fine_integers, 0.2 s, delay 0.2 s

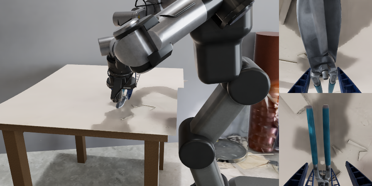R 318 -91 107, 0 18 -98, -100 -4 0, 66. L 328 -21 63, 1 -40 -91, 100 3 0, 43. Camera 113 1011 483, 13 -92 -36, -99 -14 0
31828,-9055,10717,-21640,20891,1955,6583,32778,-2085,6338,19566,20253,-4166,4323

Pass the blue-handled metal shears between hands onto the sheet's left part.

31238,-15971,12864,-21653,20853,1883,6548,38919,4393,6124,18950,21253,-3477,2609
